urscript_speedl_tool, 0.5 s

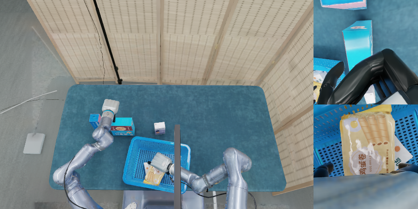R 0 1187 225, -9 98 -20, -86 3 50, 106, tips -12 68 138, -18 161 138, -24 80 86, -35 82 68, -53 81 63. L -249 1063 495, 9 99 -9, 8 9 99, 69, tips 4 81 131, 19 140 143, 23 76 89, 35 81 71, 51 82 61. Camera 1273, -1 88 47, 100 1 0

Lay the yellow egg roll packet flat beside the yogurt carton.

speedl(in_tool([0.000, 0.001, 0.008, 0.00, 0.00, 0.00]), a=5) # right
rq_move(0) # right
set_thumb([0.000, 0.000, 0.000]) # right
set_index([0.000, 0.000, 0.000]) # right
set_middle([0.000, 0.000, 0.000]) # right
set_ring([0.000, 0.000, 0.000]) # right
set_little([0.000, 0.000, 0.000]) # right
speedl(in_tool([0.000, 0.000, 0.000, 0.00, 0.00, 0.00]), a=5) # left
rq_move(71) # left
set_thumb([0.000, 0.000, 0.000]) # left
set_index([0.000, 0.000, 0.000]) # left
set_middle([0.000, 0.000, 0.000]) # left
set_ring([0.000, 0.000, 0.000]) # left
set_little([0.000, 0.000, 0.000]) # left
